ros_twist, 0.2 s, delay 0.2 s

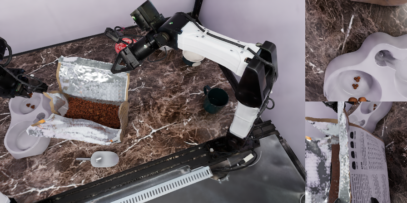R 321 -47 260, -4 85 -52, 65 -38 -66, 31. L 393 285 157, 0 -10 -99, -91 42 -4, 17. Camera -72 -34 790, 41 -15 -90, -32 -95 1

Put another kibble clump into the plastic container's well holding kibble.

right_twist: {linear: {x: 0.000, y: 0.000, z: 0.000}, angular: {x: 0.00, y: 0.00, z: 0.00}}
right_gripper: {position: 0.031}
left_twist: {linear: {x: 0.036, y: 0.046, z: -0.088}, angular: {x: 0.00, y: 0.09, z: 0.01}}
left_gripper: {position: 0.015}
